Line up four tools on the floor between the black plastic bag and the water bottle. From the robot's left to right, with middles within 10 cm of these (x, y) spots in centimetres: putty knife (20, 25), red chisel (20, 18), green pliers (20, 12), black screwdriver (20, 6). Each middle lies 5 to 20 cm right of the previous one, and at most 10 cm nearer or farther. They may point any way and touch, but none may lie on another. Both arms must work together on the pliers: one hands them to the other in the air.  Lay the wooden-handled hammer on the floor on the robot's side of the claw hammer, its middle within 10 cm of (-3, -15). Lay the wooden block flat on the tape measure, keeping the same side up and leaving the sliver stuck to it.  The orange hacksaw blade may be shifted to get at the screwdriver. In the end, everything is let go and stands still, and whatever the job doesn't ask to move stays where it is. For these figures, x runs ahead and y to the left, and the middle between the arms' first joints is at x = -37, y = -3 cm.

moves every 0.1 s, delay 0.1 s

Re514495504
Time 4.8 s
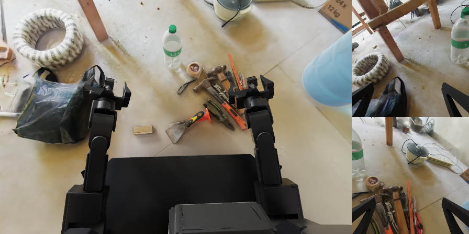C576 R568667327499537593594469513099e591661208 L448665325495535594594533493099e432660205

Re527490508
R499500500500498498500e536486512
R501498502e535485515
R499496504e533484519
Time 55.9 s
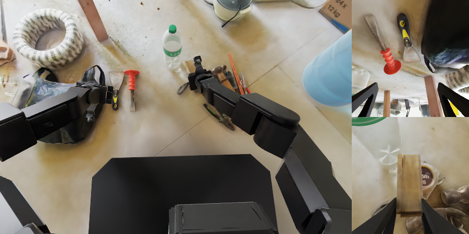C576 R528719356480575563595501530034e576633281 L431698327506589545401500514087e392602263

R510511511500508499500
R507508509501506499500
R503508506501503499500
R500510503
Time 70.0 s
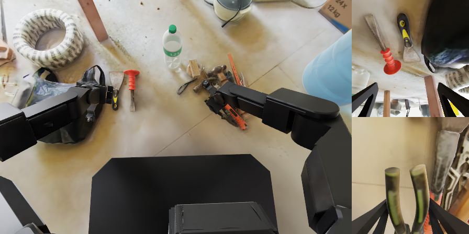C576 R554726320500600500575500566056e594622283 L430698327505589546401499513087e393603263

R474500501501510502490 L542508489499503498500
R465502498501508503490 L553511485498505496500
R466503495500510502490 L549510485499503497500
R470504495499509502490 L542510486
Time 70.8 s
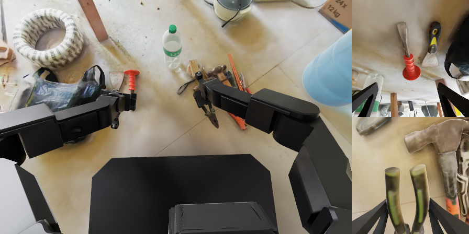C576 R538723324500600505593498538056e585627284 L453703321504589546401498513087e403612269

R475504498500512501490 L544510484499502498500
R476504500501511501490 L542509485500502498500
R475504500501510501490 L545509485499503498500
R475505500501512501490 L545508487499502498500
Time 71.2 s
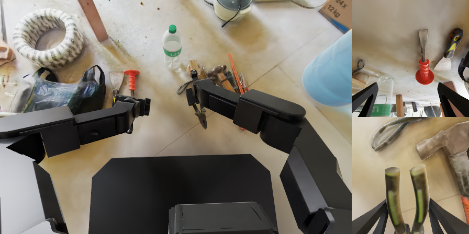C576 R530722325500600506598499522056e578630284 L466707317504589545401498513087e411619272

R476505500501511501490 L543507488500502498500
R475505499501510501490 L542509487
R475504499501512501490 L540509487e530514508
R476504499500511501490 L539508489e530513508
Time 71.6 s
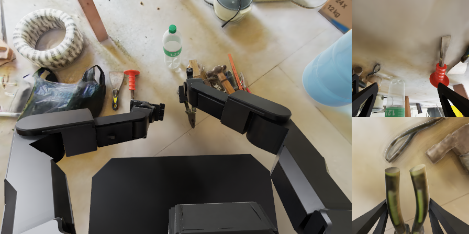C576 R522722327500600508600499505056e569632284 L481709313506589545401500513087e420625274

R475504499500511501490 L538509488
R477504500501512500490 L535509491
R479505498501510500490 L534510488
R485506495500506500490 L525506492
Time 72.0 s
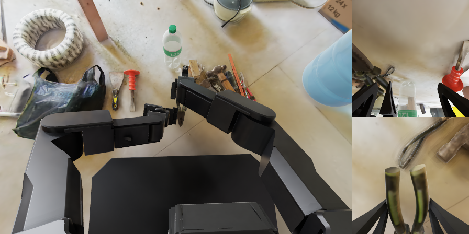C576 R513721329501599510599500489056e560633283 L494712309506589545401500514087e430630276

R493507494 L520504495
R499507494 L517505496
R500507494 L521505494
R498506494 L520504494
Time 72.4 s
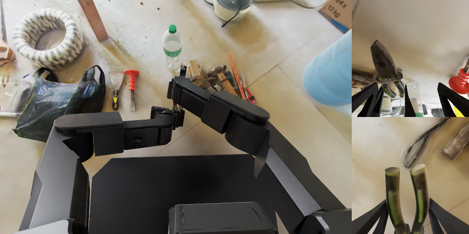C576 R511721329501599510599501485056e557633283 L500714307506589545401500514087e436633276

R498506494 L515503496
R498505495 L512503497
R497504496 L513503496
R497502498 L514502496
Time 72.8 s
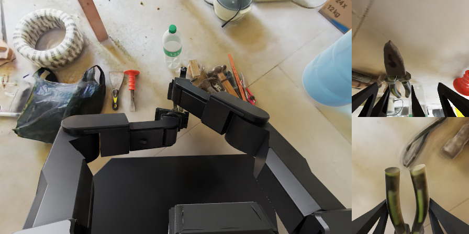C576 R511722328501600510599500485056e557633283 L503715306506589545401500514087e440634276

R497500499 L514503495
L512502496
L509502497
L507501498
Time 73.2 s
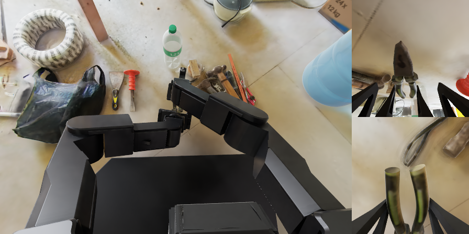C576 R511722328501600510599500485056e556634282 L506715305506589545401500514087e442635276

L506501498
L507500498
L507500498
L505500498
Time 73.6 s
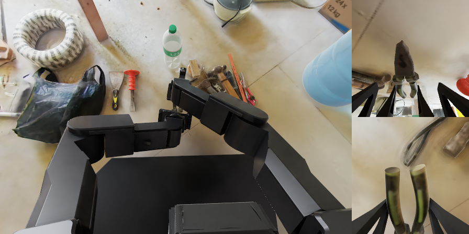C576 R511722327501600510599500485056e556634282 L507715305507589545401500515087e443636276

L502500499
L500501500
hold
hold
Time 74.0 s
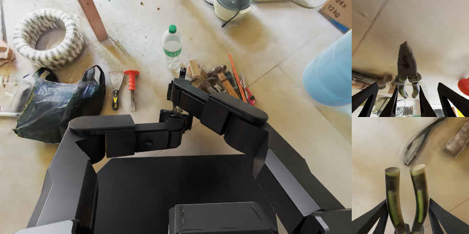C576 R511722327501600510599500485056e556634282 L507716305507589545401500515087e443636276

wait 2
L502505506
L503510511
L501512515
L499511514
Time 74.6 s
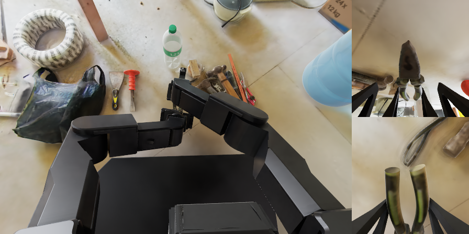C576 R511722327501600510599500485056e556634282 L509718307508589545401501515087e445636276

L497508512
L498506510
L499505509
L500504509
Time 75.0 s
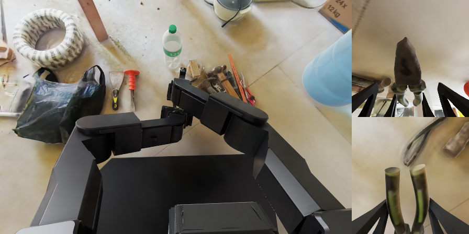C576 R511722327501600510599500485056e556634282 L509722311507589545401500515087e448637276

L500504509
L499503508
L499501506
L499500506
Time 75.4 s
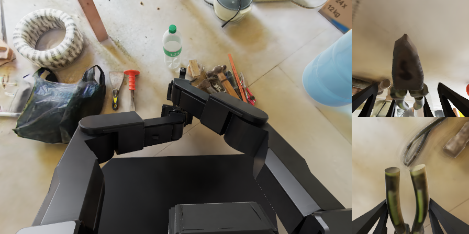C576 R511722327501600510599500485056e556634282 L509724313507589545401500515087e449637276

L500500505500500500460
L500499504500500500460
L500498502500500500460
L500498502500500500460
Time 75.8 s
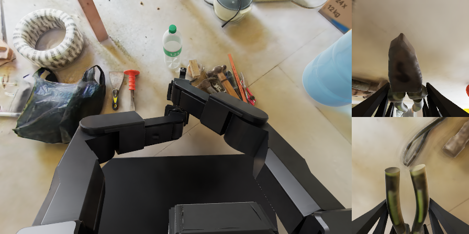C576 R511722327502600510599500485056e556634282 L509724313506589545401500515052e450637276

L501498502500500500460
L501498502500500499460
L501498502500500499460
L500498502
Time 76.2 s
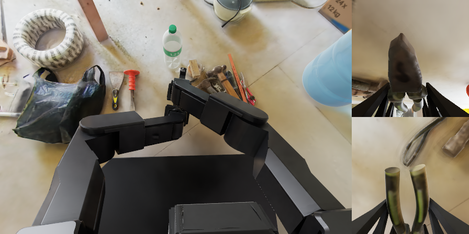C576 R511722327502600510599500485056e556634282 L509724313506589545401500515051e450637276

L500498502
L500498502
L499499503
L499499503
L499499502
L499499502
L499499502
L499499502
L500499502
L500499502
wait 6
R500500500500500500531
R499500500500500500531
R500500500500500500526
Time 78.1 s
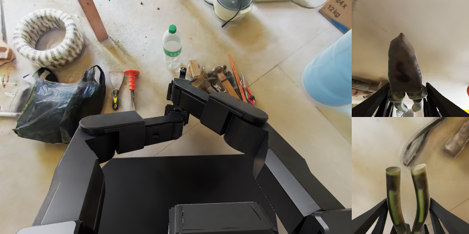C576 R511722328501600510599500485069e556634282 L509724314507589545401501515051e450637277

R501500500500500500507 L498503496
L498505493
R502500500 L499505493
R503501500 L499504493
R503486504 L499503495
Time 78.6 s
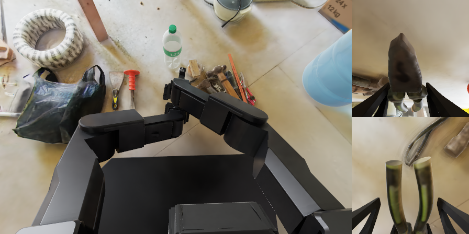C576 R510722327501600510599501485085e556633283 L509723315507589545401501514051e450636277

R504472508 L500502497
R503475511
R515475517505497500490
R525477510506495499490
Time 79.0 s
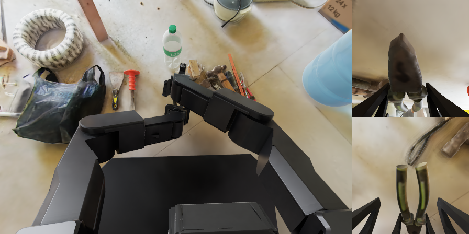C576 R510715329499599510599502485083e560632284 L509724314507589545401501515051e450637277

R524484508505496499494
R526492507506495500479 L488497509499498500490
R525498504508492500479 L476495518498497501490
R534501500510491500491 L466492527498495501490
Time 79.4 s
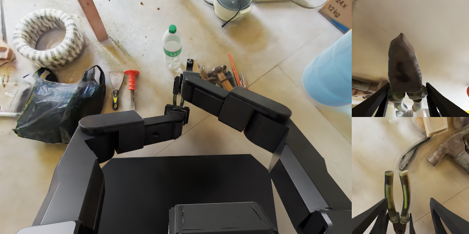C576 R518709332498598518600504492058e572630284 L508724314507590543401501514051e449636277

R542508495508493499500 L464491534499494501490
R539511491507492499500 L466493533499494501490
R534508494508492499500 L467496531499494501490
R534506495508492500500 L464497532498494501490
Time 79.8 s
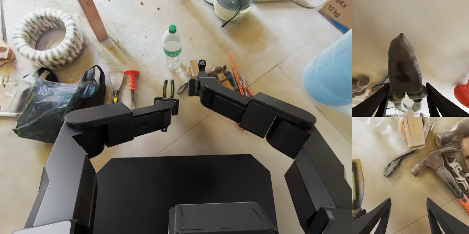C576 R531710334494595531600505504053e588631280 L496723322505592539400501510051e442631279

R537507495508492499500 L461498534499493501490
R539508494507493499500 L461498535500492502490
R538508493507493499500 L464507531499493502490
R538507494508492499500 L468515528499494501490
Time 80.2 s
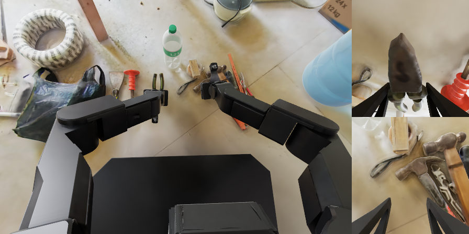C576 R544711335488590543598506517053e601630274 L485724330503593536400501504051e440628281

R538508493507492499500 L467519526498493502490
R542509494508493498500 L481519518499495502490
R543509494509493498500 L494519510500496501490
R541511493506494498500 L501517505
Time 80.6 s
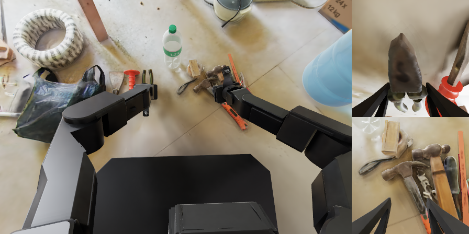C576 R555711335479582553595504530053e611627269 L474732338499594534400500499051e444629281

R544514495506495497500 L502514501
R544515498507495497500 L498509502
R542516496505496497500 L497505505
R538515495503498496500 L499503505
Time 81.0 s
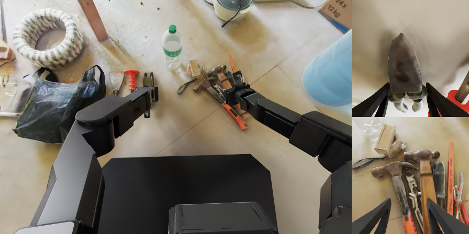C576 R566713336471574560591502541053e617625265 L474737338499594534400500499051e450632281

R528517496501499496500 L504502502
R519519497 L505501501
R516519498500500497500 L505501502
R509517497 L504500502
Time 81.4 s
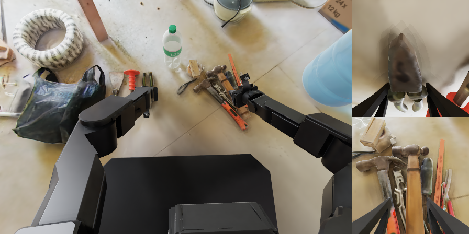C576 R574716336472573563591499542053e618624264 L473738338499594534400499498051e451632280

R506516496500499499500 L504500502
R507515496 L505500502
R510516496 L505500502
R508515497500500498500 L505500501
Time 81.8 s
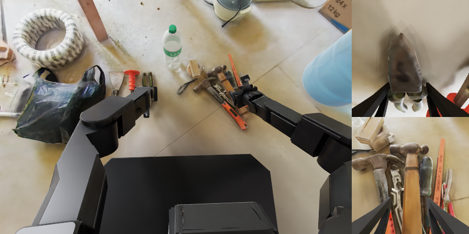C576 R575719337470572563590499543053e616626265 L473739338499594534400499498051e452633280

R506513496 L505500501
R505511494 L504500501500500499521
R504508494 L502500501500500500521
R504507495 L499500501500500500519
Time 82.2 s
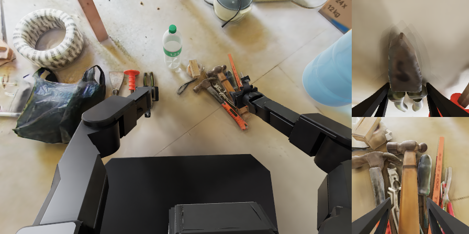C576 R576721337471571564590498543053e615627265 L475739338500594534400500498060e453633280

R503507495
R504507495
R502505496
R500503498
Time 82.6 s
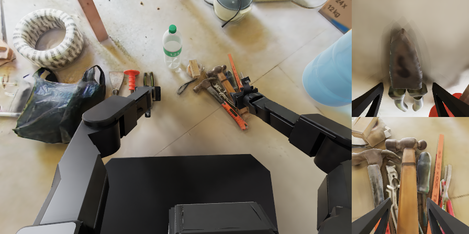C576 R577723336471572564590498543053e615627265 L475739339500594534400500498071e453633280

hold
hold
hold
hold
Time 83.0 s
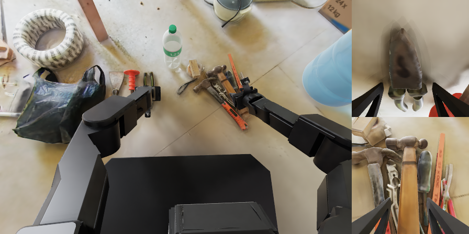C576 R577723336471572563590497543053e614628265 L475739339500594534400500498071e453632281

R500506502 L499492502
R498511505 L499485503
R497515506 L502478503
R498514506 L501476500
R502513506 L498473491
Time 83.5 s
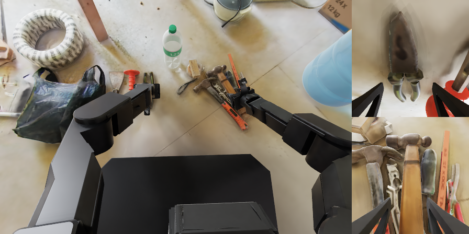C576 R575727337470572563590498544053e610630267 L473733340498594534400499497071e447630282

R505512506 L496470484
R505509505 L497475484499502498500
R504508505 L495478481499502497500
R503508505 L492478477500502497500
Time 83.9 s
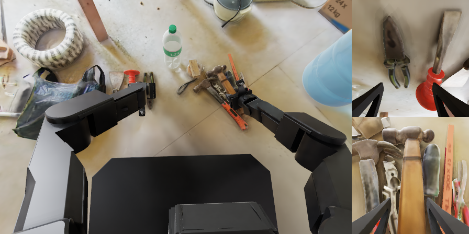C576 R575732338471572563590498544053e604633268 L469723336497594534400498497071e433625281

R502508506 L485479475
R502504505 L482480476
R501502504 L486479476
R500500500500500500500 L500500500500500500500
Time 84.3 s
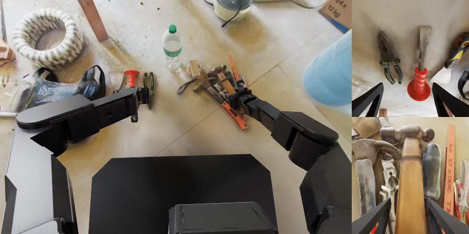C576 R575734339470571564590499544053e601634270 L463716327498594534400499497071e421621277

R500500500 L500500500
hold
L502496494
L497499498
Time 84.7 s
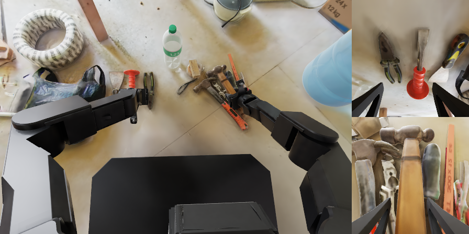C576 R575734339470571564590499544053e601634270 L463715326497594535400498497071e419621277

L496499498
L497499498
hold
hold
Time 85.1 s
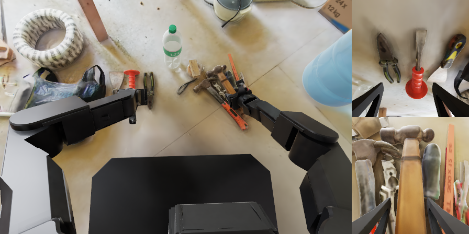C576 R575734339470571564590499544053e601634270 L462715326497594535400498497071e418621276

hold
hold
hold
R500500500500500499460
R500500500500500499460
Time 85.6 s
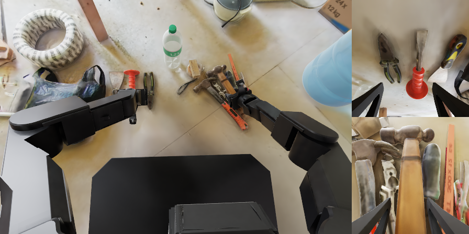C576 R575734340470571564590498544046e601634270 L462715326498594534400499497071e418621276

R499500499500500500461
R498500499500500501468
R498500499500500501468
R499500499500500501468
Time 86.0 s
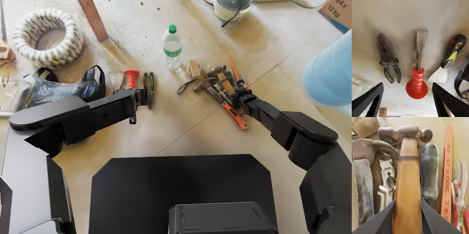C576 R575734340471571565590498544033e601634270 L462715326498594534400499497071e417620276

R498493507 L495494493
R499487515 L490488487
R500480522 L488485482
R499474527 L490484482
R498465526 L494484482
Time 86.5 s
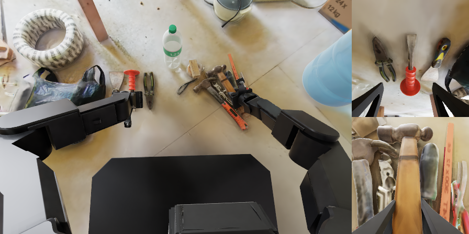C576 R576733340471573562590498544033e602633270 L457710321496594535400497496071e412618273

R497458523504500501490 L494485482
R497457518505500503490 L497491489
R497461517505500503490 L501497496
R496465517505500503490 L504500499
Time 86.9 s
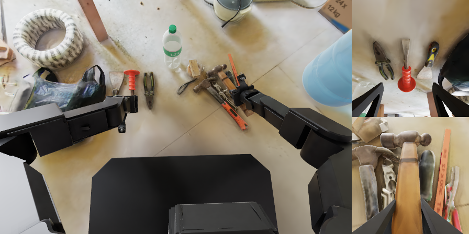C576 R576727340472576559589498545033e608629270 L454706316497594535400498496071e405615270

R493467519506500504490 L504500500
R491467520506500504490 L504500500
R493467520506501504490 L503500500
R496467521507501504490 L503500500
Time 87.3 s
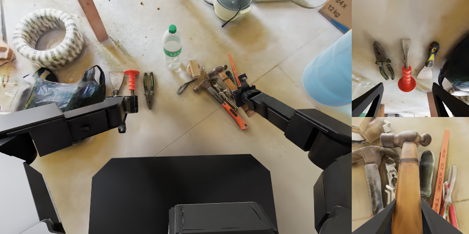C576 R576724339472576558589498546033e612627268 L454706315497594535400498496071e405615270

R497467521507501503490 L503500500
R497469521506501503490 L502500500
R496471522506501503490 L502500500
R496473523506501503490 L502500500
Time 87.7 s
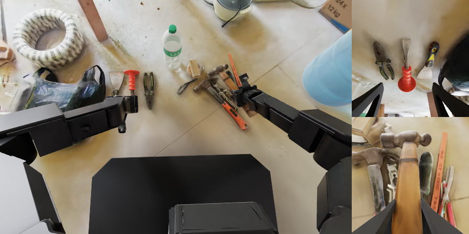C576 R576722338472576559589498546033e614626267 L454706315497594535400498496071e405615270

R495473524506501504490 L502500500
R496473524507501503490 L502500500
R497473524507501503490
R497476522506501503490
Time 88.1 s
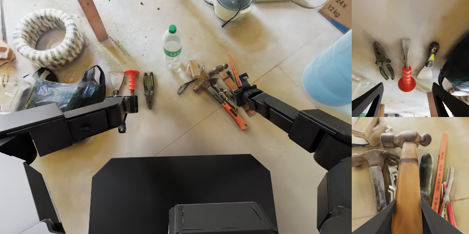C576 R575721339471575559589498545033e614625267 L454706315497594535400498496071e405615270

R499483516504501502490
R499492507
hold
R500502498
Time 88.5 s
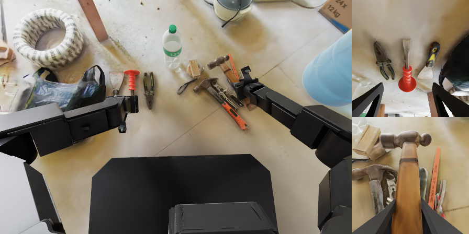C576 R575715344470572563590498544033e615623268 L454706315497594535400498496071e406615270

R500502498
R500502498
R500502498
R500502498
R500502498
R500502498
R500502498
R500502498
R490499486500493500490
R481497475500486500490
R481497476500487500490
R477498476500487501490
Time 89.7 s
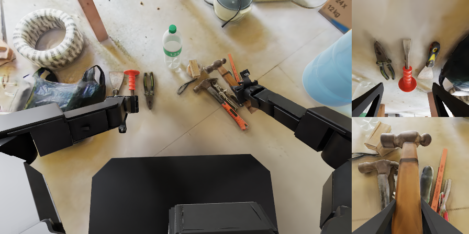C576 R572714339464572560585498553033e618622267 L454706315497594535400498497071e406615270

R475496474501484500490
R482496480500488500490
R481497480500488501490
R478496478502485500490
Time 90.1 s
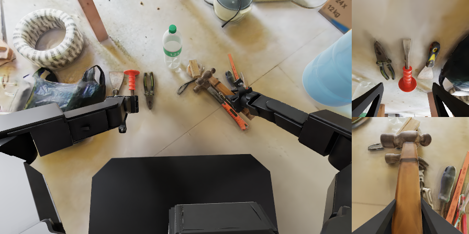C576 R565714329454572552574499567033e620621266 L454706315497594535400498497071e406615270

R482497482501488500490
R478497481500487501490
R476495480502485501490
R480494484501488501490
